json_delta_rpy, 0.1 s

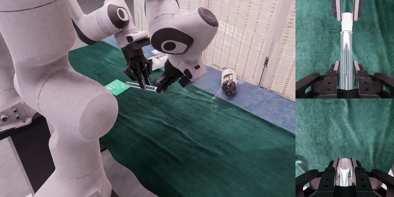R 397 -147 151, -1 47 -88, -100 0 0, 17. L 399 -52 127, -1 -54 -84, -100 0 0, 19. Camera -159 -675 639, 55 60 -57, 74 -68 0

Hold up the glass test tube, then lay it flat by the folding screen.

{"right": {"position": {"x": -0.2, "y": 2.6, "z": -1.1}, "grip": 0.00}, "left": {"grip": 0.00}}
